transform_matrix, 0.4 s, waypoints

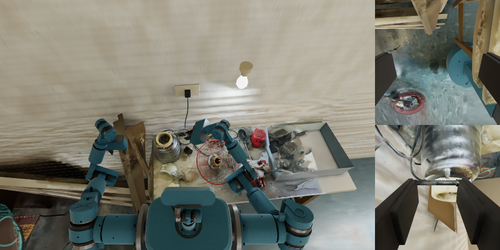R 564 10 232, 23 64 -73, -96 28 -6, 35. L 464 418 213, 1 -2 -100, -1 -100 2, 72. Camera -155 -5 1405, 56 1 -83, 0 -100 -1
right matrix: -0.167 -0.958 0.233 0.564 -0.712 0.281 0.644 0.010 -0.682 -0.058 -0.729 0.232; gripper: 0.035
left matrix: 1.000 -0.006 0.008 0.464 -0.006 -1.000 -0.020 0.418 0.008 0.020 -1.000 0.213; gripper: 0.072

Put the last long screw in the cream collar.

right matrix: -0.264 -0.905 0.334 0.566 -0.660 0.422 0.622 0.125 -0.703 -0.056 -0.709 0.243; gripper: 0.032
left matrix: 1.000 -0.006 0.009 0.466 -0.006 -1.000 -0.021 0.418 0.009 0.021 -1.000 0.214
